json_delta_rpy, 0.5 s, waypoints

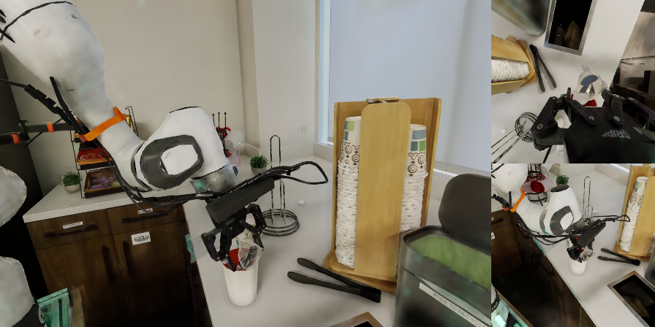R 435 -138 149, 22 -21 -95, -97 2 -23, 75. Camera 161 -549 503, 55 79 -27, 81 -58 -7

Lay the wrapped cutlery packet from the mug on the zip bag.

{"arm": {"position": {"x": 5.4, "y": -2.6, "z": -1.9}, "rotation": {"roll": 0.0, "pitch": 0.2, "yaw": 0.0}}}
